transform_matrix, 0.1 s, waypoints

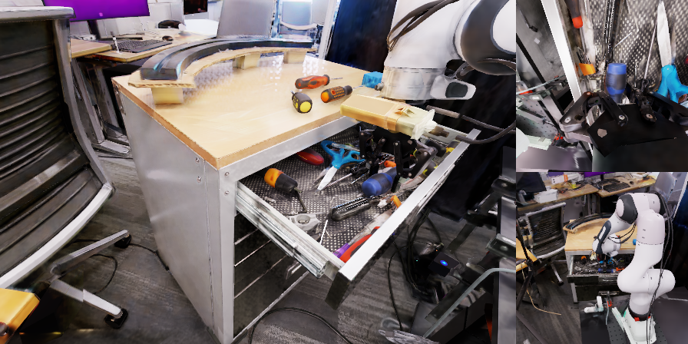R 409 122 -98, -15 5 -99, 96 -23 -16, 44. Camera 341 602 201, 52 -62 -59, -74 -67 6
matrix: 0.235 0.960 -0.153 0.409 0.972 -0.230 0.050 0.122 0.012 -0.161 -0.987 -0.098; gripper: 0.044

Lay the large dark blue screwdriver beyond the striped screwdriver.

matrix: 0.227 0.962 -0.153 0.413 0.974 -0.224 0.037 0.122 0.001 -0.158 -0.988 -0.105; gripper: 0.012
